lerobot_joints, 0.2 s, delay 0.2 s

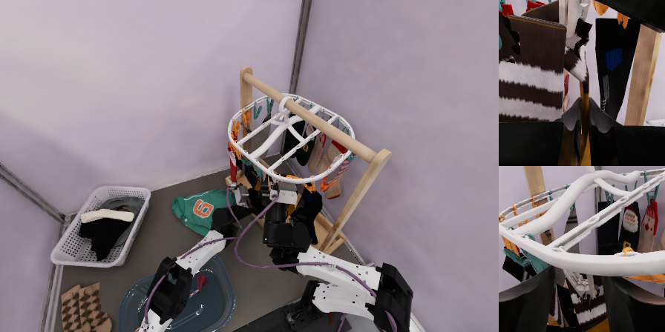R joints 36 58 39 65 57 -35, 306 -280 400, 81 -45 37, -46 -89 -8, 48. L joints -54 150 123 67 39 -29, 302 -298 288, -15 -85 50, -98 18 2, 4. Camera -59 -41 916, 63 -26 -73, -38 -92 0
{"right_j1.pos": 36.3, "right_j2.pos": 58.4, "right_j3.pos": 39.1, "right_j4.pos": 64.8, "right_j5.pos": 56.6, "right_j6.pos": -35.0, "right_grip.pos": 55, "left_j1.pos": -53.5, "left_j2.pos": 149.9, "left_j3.pos": 122.9, "left_j4.pos": 67.3, "left_j5.pos": 39.1, "left_j6.pos": -28.8, "left_grip.pos": 5}

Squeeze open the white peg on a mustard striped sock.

{"right_j1.pos": 36.0, "right_j2.pos": 58.1, "right_j3.pos": 38.6, "right_j4.pos": 63.7, "right_j5.pos": 56.0, "right_j6.pos": -34.1, "right_grip.pos": 13, "left_j1.pos": -53.5, "left_j2.pos": 150.1, "left_j3.pos": 123.4, "left_j4.pos": 67.4, "left_j5.pos": 39.4, "left_j6.pos": -28.9, "left_grip.pos": 0}
